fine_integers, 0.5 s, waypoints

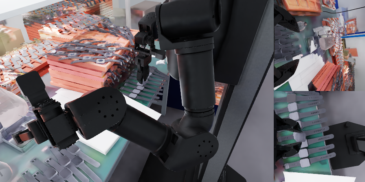R 265 -185 44, 0 1 -100, 23 97 1, 33. L 378 434 237, 74 -34 -58, -42 -91 0, 92. Camera -62 728 683, 30 -75 -59, -93 -37 0
26504,-18537,4429,-3588,-31185,-147,3271,37819,43388,23742,25643,-5633,13292,9240

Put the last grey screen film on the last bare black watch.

27328,-33309,3692,-3447,-31262,-122,2784,37819,43388,23742,25643,-5633,13292,9240
